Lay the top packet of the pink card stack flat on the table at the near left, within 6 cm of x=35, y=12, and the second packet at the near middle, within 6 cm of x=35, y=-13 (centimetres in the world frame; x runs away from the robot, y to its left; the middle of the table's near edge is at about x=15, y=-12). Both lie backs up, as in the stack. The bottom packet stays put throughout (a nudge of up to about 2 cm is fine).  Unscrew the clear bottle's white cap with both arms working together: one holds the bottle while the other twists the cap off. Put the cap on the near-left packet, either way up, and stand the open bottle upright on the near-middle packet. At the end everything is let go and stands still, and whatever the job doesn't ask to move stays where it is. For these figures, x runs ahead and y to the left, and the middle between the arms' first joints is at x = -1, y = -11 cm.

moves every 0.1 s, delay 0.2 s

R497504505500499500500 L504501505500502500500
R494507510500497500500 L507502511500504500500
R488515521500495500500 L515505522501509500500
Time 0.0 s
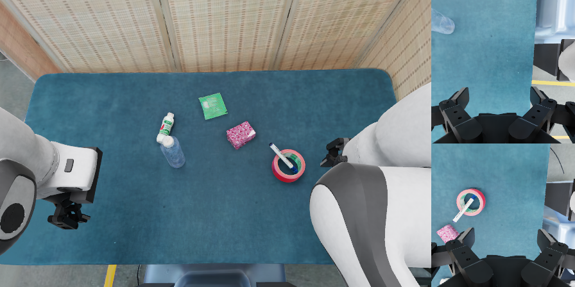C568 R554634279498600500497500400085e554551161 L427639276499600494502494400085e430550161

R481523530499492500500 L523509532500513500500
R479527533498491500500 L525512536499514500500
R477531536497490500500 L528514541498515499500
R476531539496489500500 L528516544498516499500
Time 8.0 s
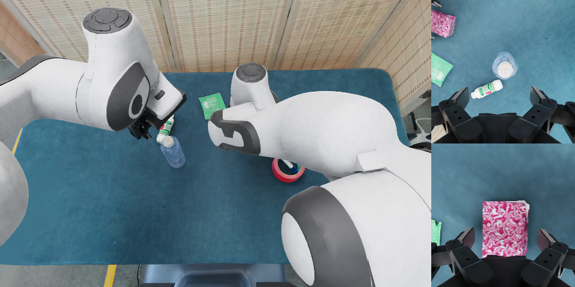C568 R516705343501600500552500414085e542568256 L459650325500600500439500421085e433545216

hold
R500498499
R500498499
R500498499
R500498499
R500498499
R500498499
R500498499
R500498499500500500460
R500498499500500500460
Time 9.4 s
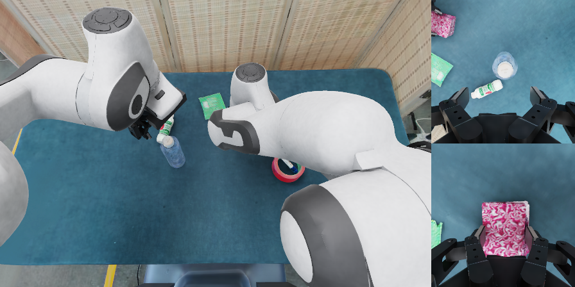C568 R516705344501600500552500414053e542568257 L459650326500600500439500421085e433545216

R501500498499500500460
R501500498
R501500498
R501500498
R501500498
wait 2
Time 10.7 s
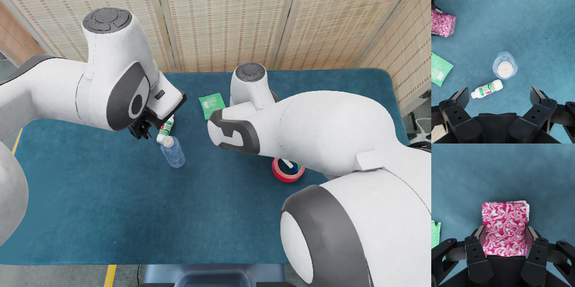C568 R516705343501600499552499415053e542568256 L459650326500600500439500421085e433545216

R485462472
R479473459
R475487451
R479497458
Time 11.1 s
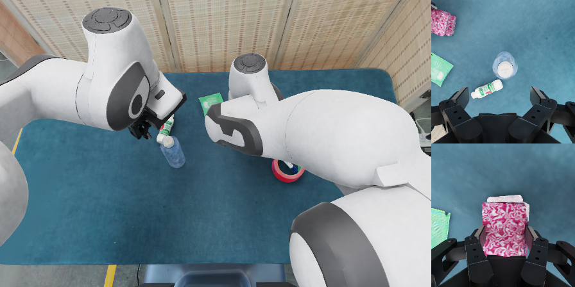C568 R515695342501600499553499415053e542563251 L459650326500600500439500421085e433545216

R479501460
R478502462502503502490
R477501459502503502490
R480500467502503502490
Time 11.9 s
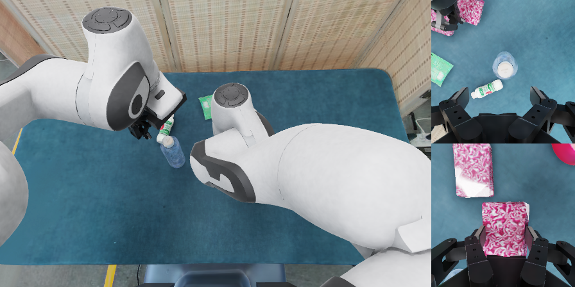C568 R505693319502600498555497416053e541554239 L459650326500600500439500421085e433545216

R477498466503503502490
R475498466503504502490
R471499463502504502490
R475498470502503501490
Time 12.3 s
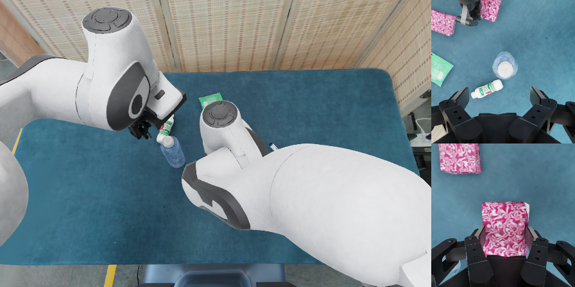C568 R500692308502600498555497416053e540551233 L459650326500600500439500421085e433545216

R471498471502503501490
R468498473502503502490
R463499472502503502490
R469500478502503502490
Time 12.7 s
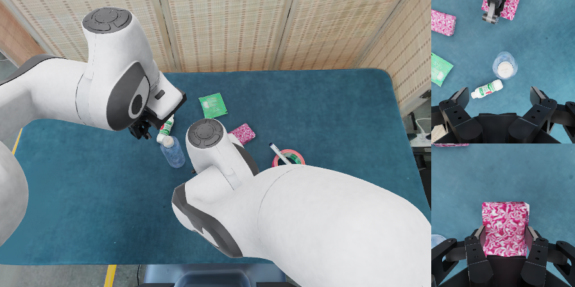C568 R492692297502600498555497416053e538550229 L459650326500600500439500421085e433545216

R465500481502503502490
R462500484502503501490
R456500484502503501490
R462501489502503501490
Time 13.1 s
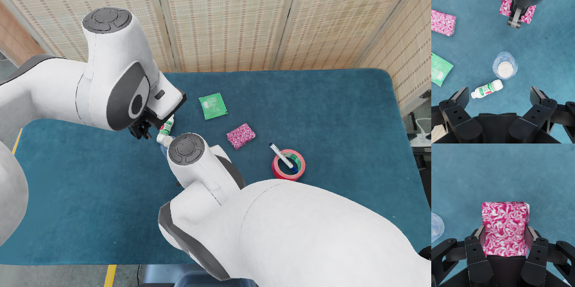C568 R484693290502600498555498416053e536549227 L459650326500600500439500421085e433545216

R458502493501503501490
R455504498501503501490
R449506500
R457508501
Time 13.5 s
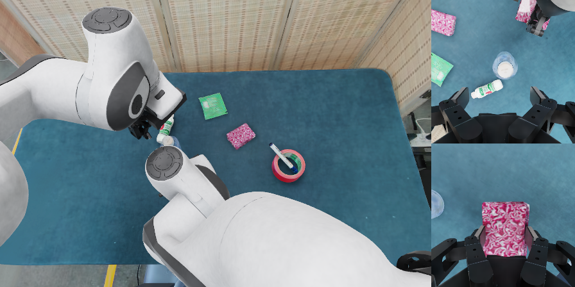C568 R473691284501600500554499416053e533549225 L459650326500600500439500421085e433545216

R454510502
R452511503
R447511504
R455510504
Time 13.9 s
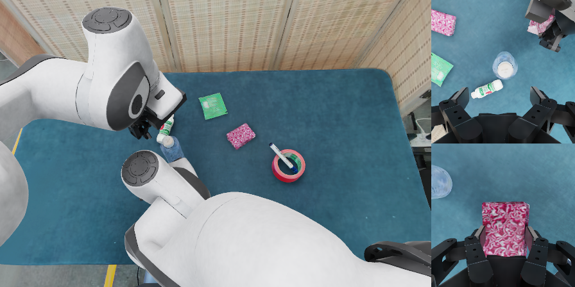C568 R463691283500600501554500416053e530551226 L459650326500600500439500421085e433545216

R452512504
R451512504
R446513504
R455512504
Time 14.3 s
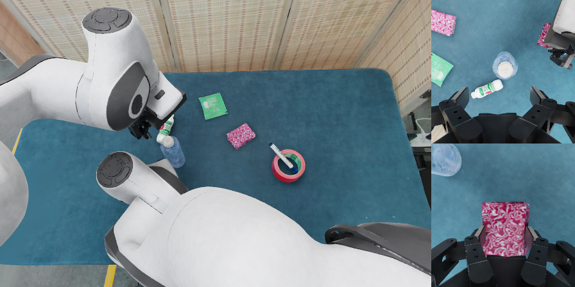C568 R450692282500600500554500416053e524555230 L459650326500600500439500421085e433545216

R462521504
R470527504
R475531505
R477530505
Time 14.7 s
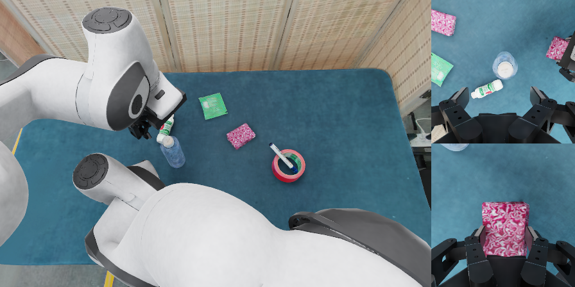C568 R439694281500600500554500416053e519559233 L459650326500600500439500421085e433545216

R481528505
R484525506
R487522506
R489519505502502501490
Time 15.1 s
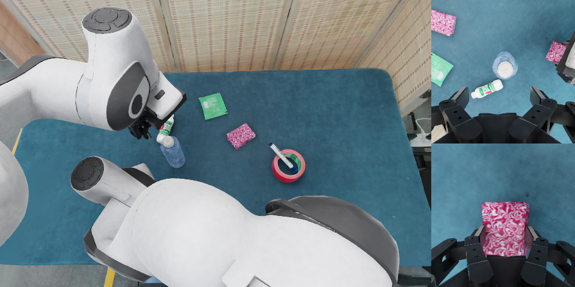C568 R436700281502600499554498416053e515563237 L459650326500600500439500421085e433545216

R489517505502502501490
R489517504502502502490
R489517504501502502490
R489516504501503502490
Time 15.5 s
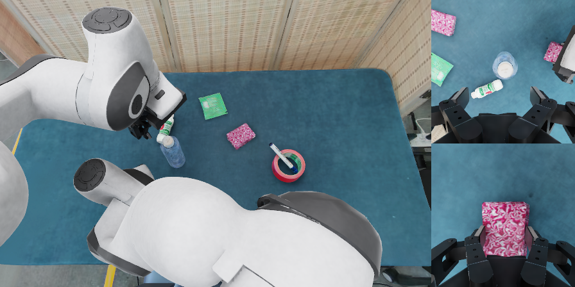C568 R436704281502600499554498416053e513566238 L459650326500600500439500421085e433545216

R490514504501503501490
R489511505502502501490
R489509505502502501490
R489508504502502501490
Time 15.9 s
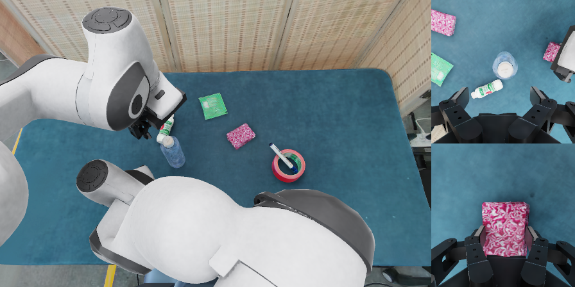C568 R436706281502600498554498416053e512567239 L459650326500600500439500421085e433545216

R490508504501503501490
R491508503
R494507502
R497504502
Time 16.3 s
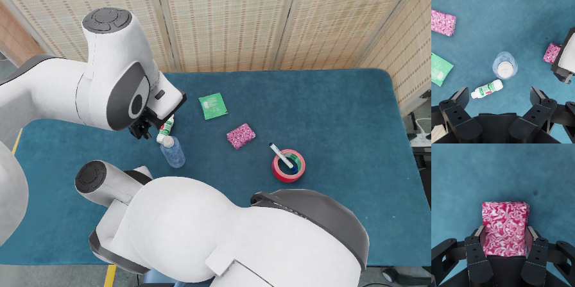C568 R434706282501600499553499415053e511568239 L459650326500600500439500421085e433545216

hold
hold
hold
hold
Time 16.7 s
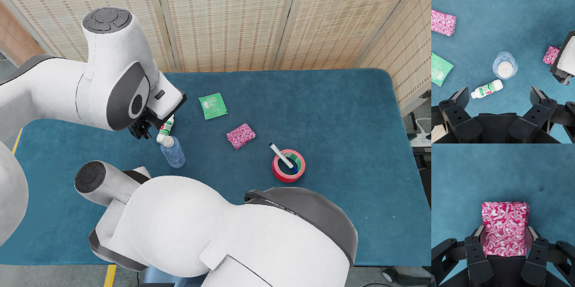C568 R433708282501600499552499414053e510569240 L459650326500600500439500421085e433545216

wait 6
R501499499500499500532
R501499499500499500532
R501499499500499500532
R501499499500500500523
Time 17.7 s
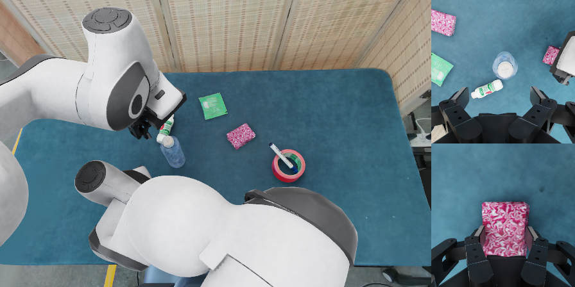C568 R433708283501600500552499414058e510569240 L459650326500600500439500421085e433545216

R501499499500500500510
hold
hold
hold
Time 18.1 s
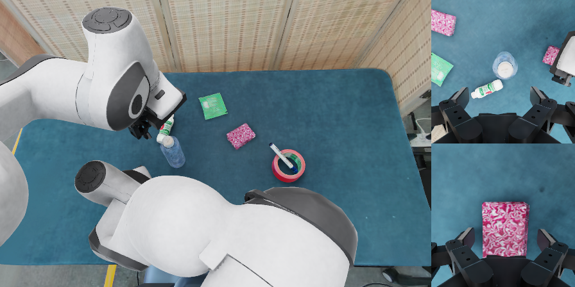C568 R433708283501600500552499414085e510569240 L459650326500600500439500421085e433545216

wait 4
R501492499
R500485499
R509469500
R519456499
R535462499
R546472498
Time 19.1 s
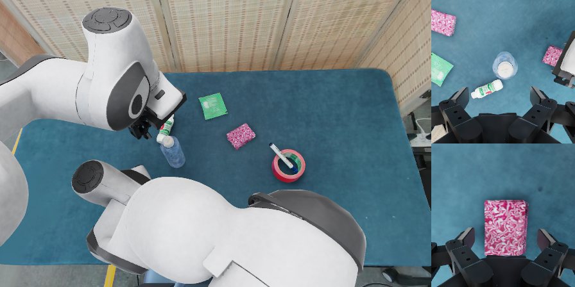C568 R433704283500600501552501415085e512567238 L459650326500600500439500421085e433545216

R554484497
R543494495497500501500
R540498495497500502500
R539499495497500503500
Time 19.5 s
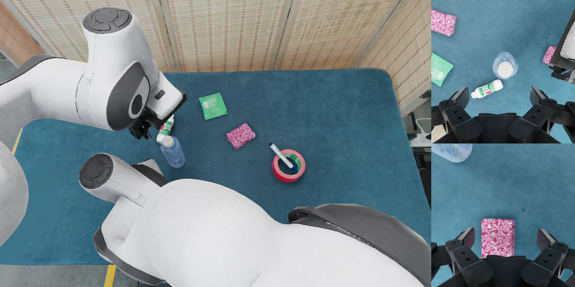C568 R445695284502600502552501415085e520559234 L459650326500600500439500421085e433545216

R542498495497500503500
R534497496498500502500
R536496499
R537495501
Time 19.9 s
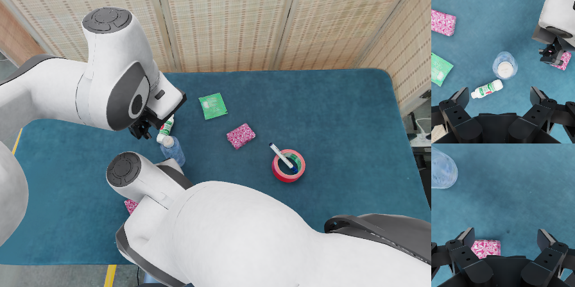C568 R458695284502600501552500415085e525555231 L459650326500600500439500421085e433545216

R542495503498500503500
R534496503498500503500
R536496508499500503500
R536496512
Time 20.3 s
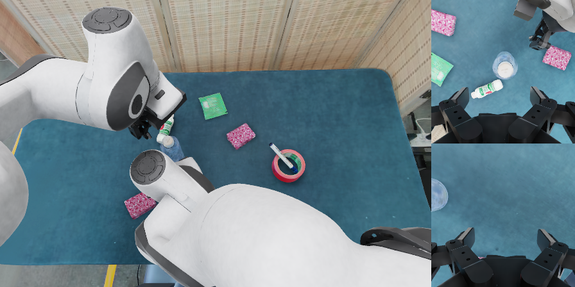C568 R469695285502600501552500415085e530552229 L459650326500600500439500421085e433545216

R539496515
R531497513
R531497518499500502500
R530498523
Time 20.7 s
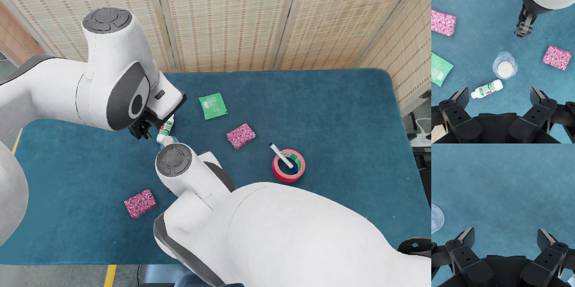C568 R480694289502600501553500415085e535550228 L459650326500600500439500421085e433545216

R532498528499499502500
R525499524499499503500
R523499529499499503500
R521499534499499503500
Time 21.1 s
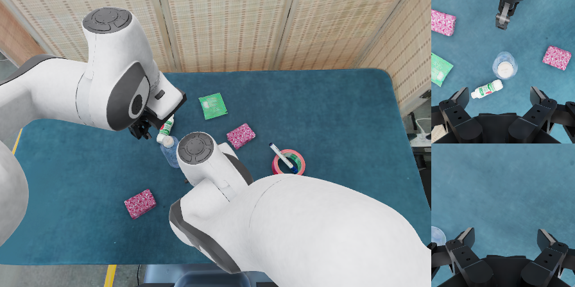C568 R490694295503600501554500416085e538550228 L459650326500600500439500421085e433545216

R521499540499499502500
R516501535498499502500
R515504538497499502500
R514508541497499502500
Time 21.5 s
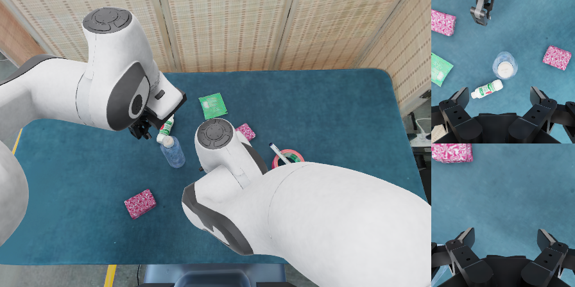C568 R498692303502600503555501416085e540550230 L459650326500600500439500421085e433545216

R515509547496498502500
R511510540496499502500
R512510542496499502500
R513510544497499502500
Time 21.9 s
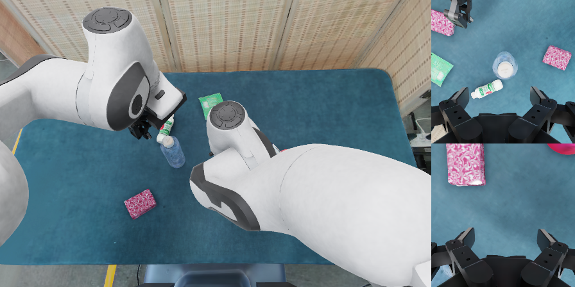C568 R504692313502600503556501417085e541551233 L459650326500600500439500421085e433545216

R515509547497498502500
R512509540497498502500
R513511542497498502500
R514513544497499503500
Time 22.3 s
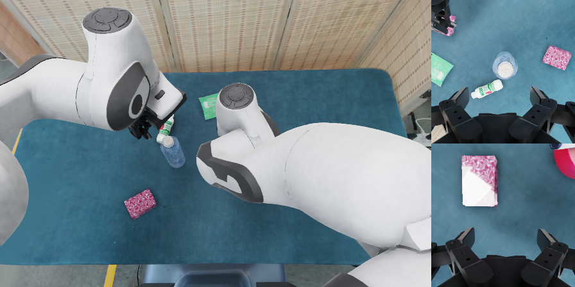C568 R509692323502600503557501418085e542554239 L459650326500600500439500421085e433545216

R515513546497498503500
R511513538497499503500
R507520531497499502500
R503525523497499502500
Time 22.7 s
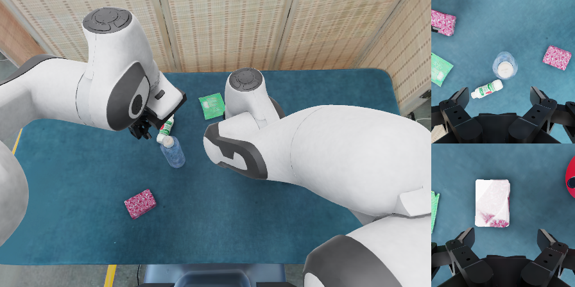C568 R514693334502600503559501419085e543558245 L459650326500600500439500421085e433545216

R500528518497499502500
R500527517497499502500
R500524517498499502500
R500521516
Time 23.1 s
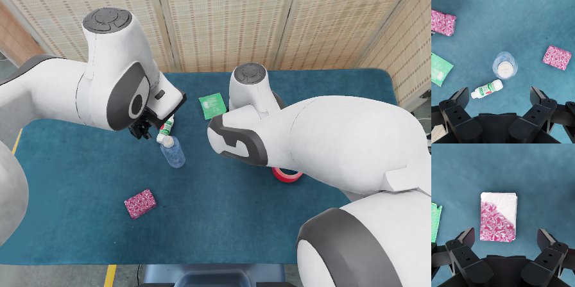C568 R516698339502600501559500419085e544562250 L459650326500600500439500421085e433545216

R500519514
R499518512
R499516511
R499516511
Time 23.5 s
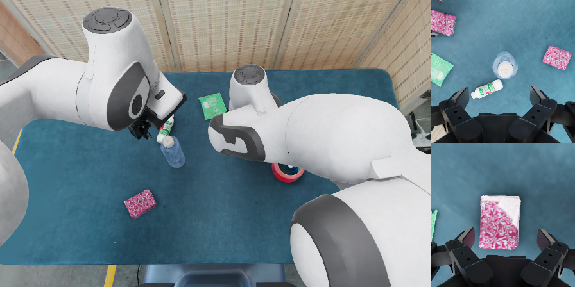C568 R516702340502600500559499419085e543565253 L459650326500600500439500421085e433545216

R499515511
R499513511
R499511511
R499510511
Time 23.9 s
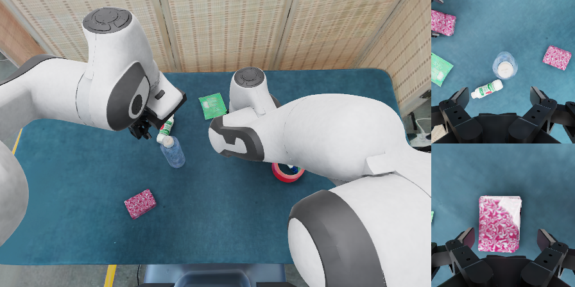C568 R516704340502600500559499419085e543566255 L459650326500600500439500421085e433545216

R500509511
R499508510
R499506507
R498504503
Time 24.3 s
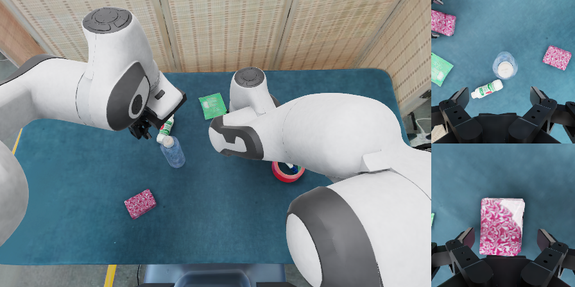C568 R516706341502600500560499420085e543568256 L459650326500600500439500421085e433545216

R498501500
R498498499
R499497498
R499497498
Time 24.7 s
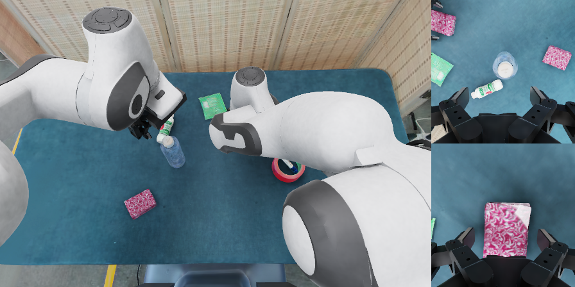C568 R516708343501600500560500420085e543570258 L459650326500600500439500421085e433545216

R499497497
R499497497
R500497497
R500497497
R501497498
R501497497
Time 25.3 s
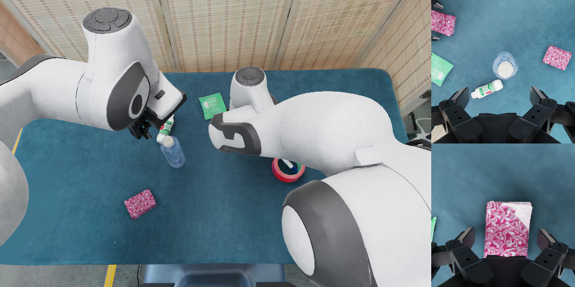C568 R516708343500600500560500420085e543570258 L459650326500600500439500421085e433545216

R501498497
R501499496
R501500497
R501500497
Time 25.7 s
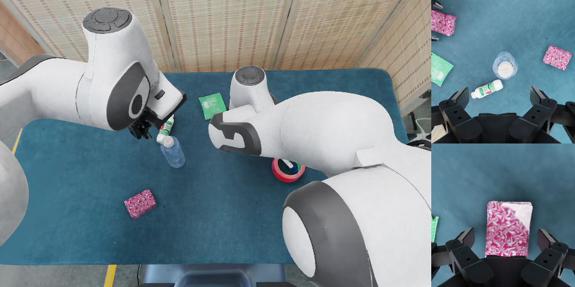C568 R516707343500600500560500420085e543569258 L459650326500600500439500421085e433545216

hold
hold
hold
hold
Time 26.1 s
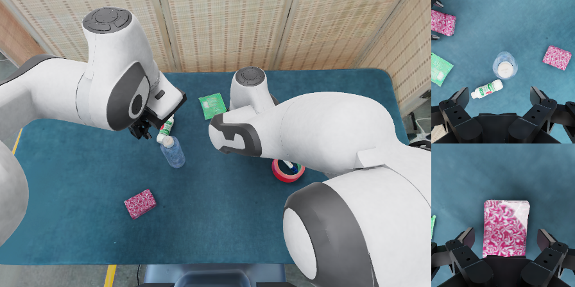C568 R516707342500600500560500420085e543569257 L459650326500600500439500421085e433545216

hold
R500500501500501500460
R500500501500501500460
R500500501500501500460
R500500501500500500460
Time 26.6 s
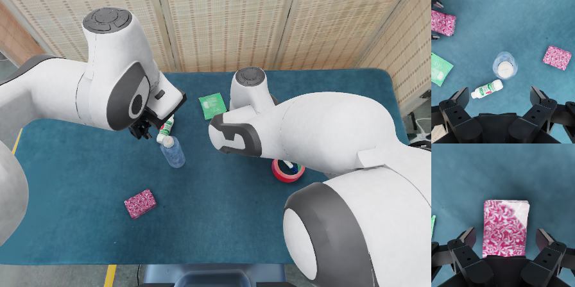C568 R516707342500600500560500420082e543569257 L459650326500600500439500421085e433545216

R500501501500500500460
R500501501500500500460
R500501501500500500460
hold
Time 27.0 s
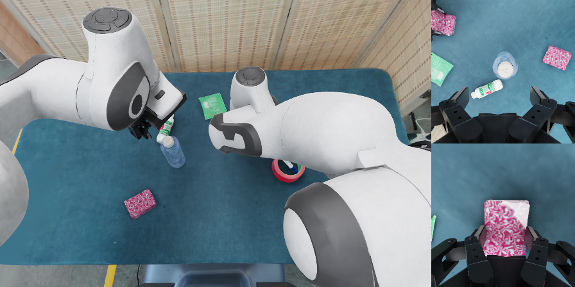C568 R516707342500600500560500420053e543569257 L459650326500600500439500421085e433545216

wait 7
R500495501
R500488501
R497472495500503500490
R495456489500505500490
R488459474500511500490
R482467460500515500490
R480480453499516500490
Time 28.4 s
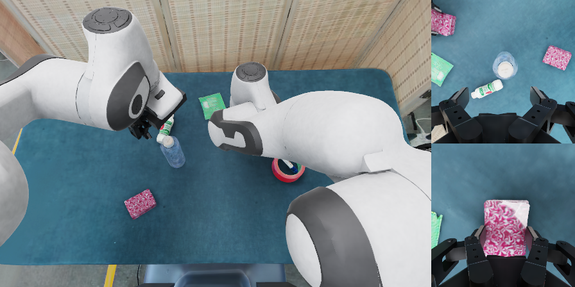C568 R516701343500600500557500418053e543566255 L459650326500600500439500421085e433545216

R479491447499517500490
R480497448500518500490
R484499454501517500490
R484499454501518500490
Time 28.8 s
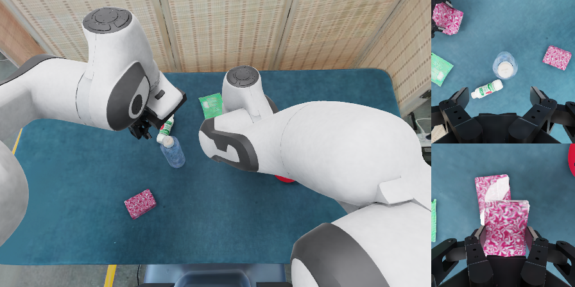C568 R510696333500600499546499411053e541560247 L459650326500600500439500421085e433545216

R484497454501519500490
R485496458502518500490
R484495457502518500490
R483495455502519500490
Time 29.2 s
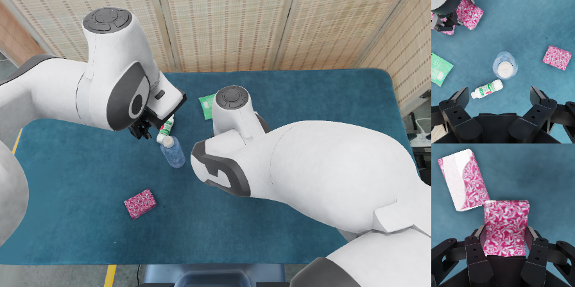C568 R505697320501600498530498404053e539557242 L459650326500600500439500421085e433545216

R485495457502518501490
R484496456502518501490
R484496455502519501490
R485496458502517500490
